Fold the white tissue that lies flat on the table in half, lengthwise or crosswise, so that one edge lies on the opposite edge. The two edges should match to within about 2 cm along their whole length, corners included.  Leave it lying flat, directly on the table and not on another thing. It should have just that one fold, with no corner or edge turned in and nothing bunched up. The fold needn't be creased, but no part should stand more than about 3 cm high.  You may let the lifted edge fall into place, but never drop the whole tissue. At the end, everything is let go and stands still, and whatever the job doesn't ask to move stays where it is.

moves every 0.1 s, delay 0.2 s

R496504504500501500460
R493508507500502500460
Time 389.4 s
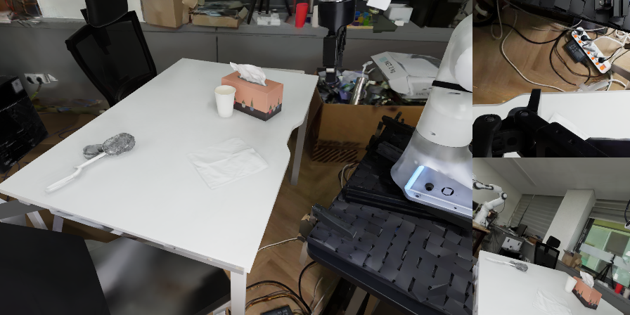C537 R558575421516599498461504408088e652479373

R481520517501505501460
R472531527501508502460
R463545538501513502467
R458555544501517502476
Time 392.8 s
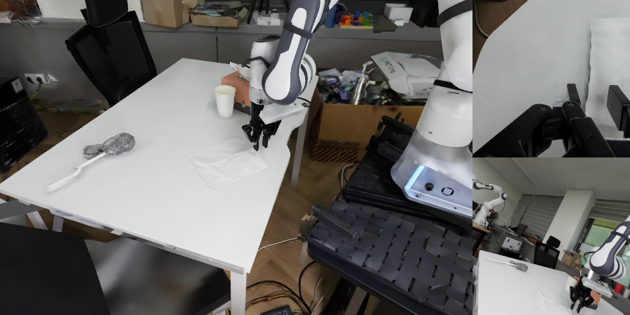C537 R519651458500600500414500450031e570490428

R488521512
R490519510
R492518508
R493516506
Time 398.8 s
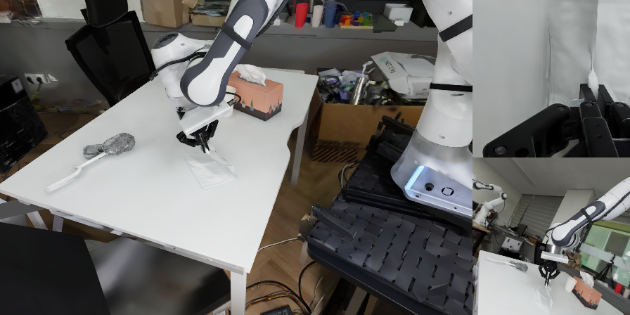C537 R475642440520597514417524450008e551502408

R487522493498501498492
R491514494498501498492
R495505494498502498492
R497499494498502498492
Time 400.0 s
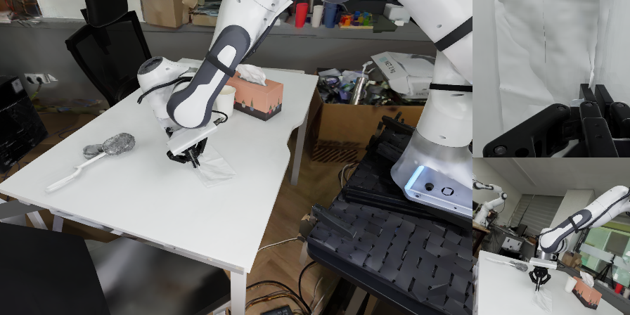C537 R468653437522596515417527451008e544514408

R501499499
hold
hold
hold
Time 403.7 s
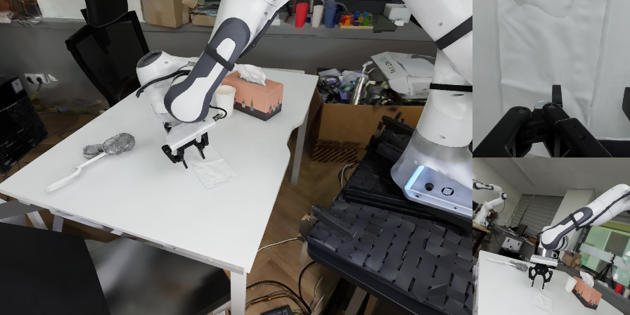C537 R467649436521597512417524451059e546511408

R500428496491500516500
R505432498492500515500
R507449497495500511500
R506466497497500508500
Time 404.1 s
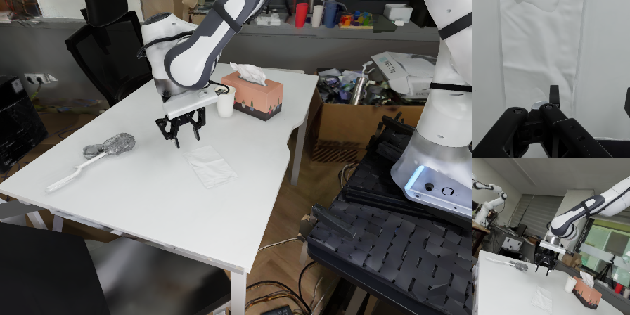C537 R464629436509600504414509450060e554498410

R503484496499500505500
R500496496500500504500
R497503497
R496504499
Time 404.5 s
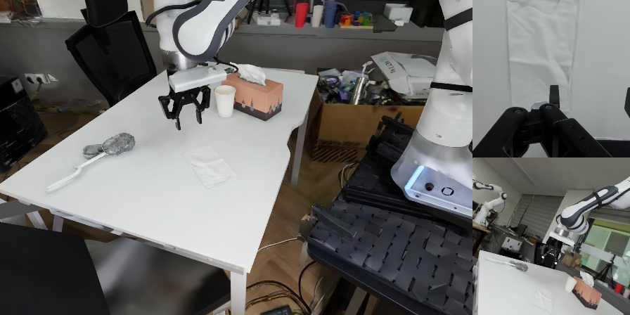C537 R466617436503600500414502449060e563489410

R495503500
R494502500
R495501500
R496501500
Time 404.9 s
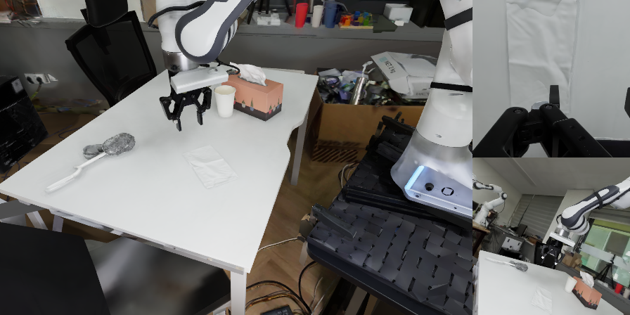C537 R466617435502600500414501449060e563489410

R498501500
hold
hold
hold
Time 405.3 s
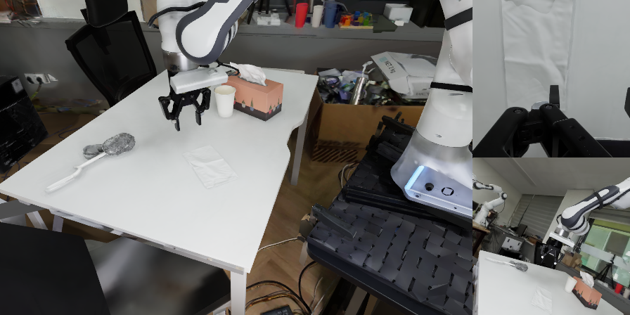C537 R465617435500600500414500449060e563489410

hold
hold
hold
hold
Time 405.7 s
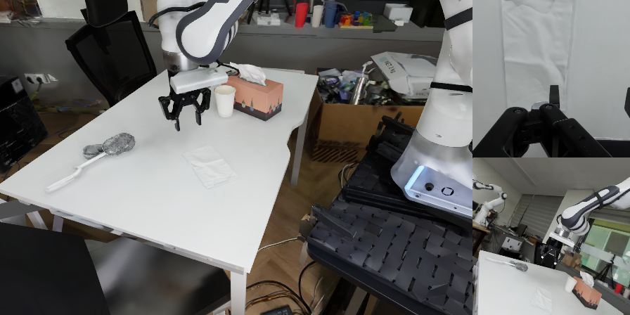C537 R466617435500600500414500449060e563489410

hold
hold
hold
hold
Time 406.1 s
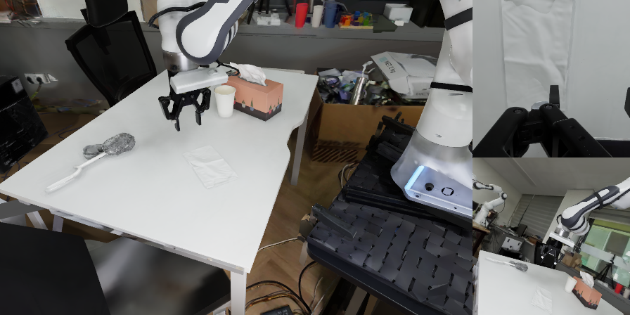C537 R466617435500600500414500449060e563489410

hold
hold
hold
hold
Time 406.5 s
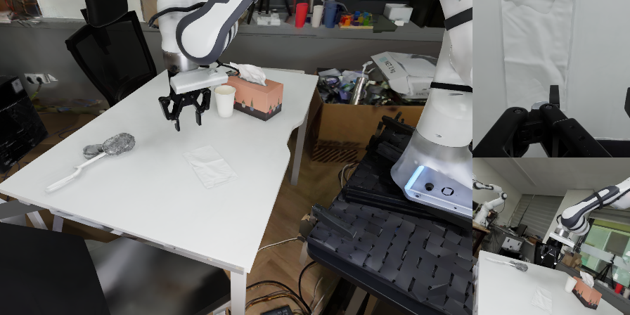C537 R466617435500600500414500449060e563489410

done
